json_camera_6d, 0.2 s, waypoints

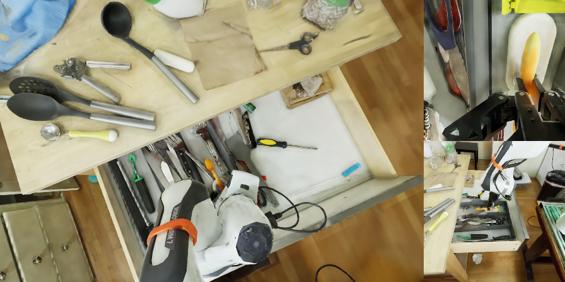R 30 140 759, -12 -9 99, -89 45 -7, 14. Camera 622, 0 -16 -99
{"arm": {"position": [0.030, 0.140, 0.759], "rotation": [0.441, 0.888, 0.134, -0.889, 0.452, -0.069], "gripper": 0.014}}

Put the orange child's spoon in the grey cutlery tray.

{"arm": {"position": [0.027, 0.141, 0.759], "rotation": [0.440, 0.888, 0.133, -0.890, 0.450, -0.067], "gripper": 0.000}}
